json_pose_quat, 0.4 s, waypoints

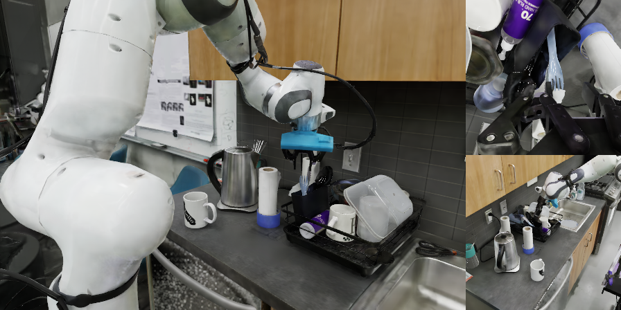R 690 148 240, 35 25 -90, -54 84 2, 45. Camera -99 -395 520, 65 72 -25, 74 -67 -1
{"arm": {"position": [0.690, 0.148, 0.240], "rotation": [0.206, -0.270, 0.938, 0.073], "gripper": 0.045}}

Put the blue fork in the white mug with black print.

{"arm": {"position": [0.703, 0.145, 0.234], "rotation": [0.206, -0.280, 0.935, 0.062], "gripper": 0.044}}
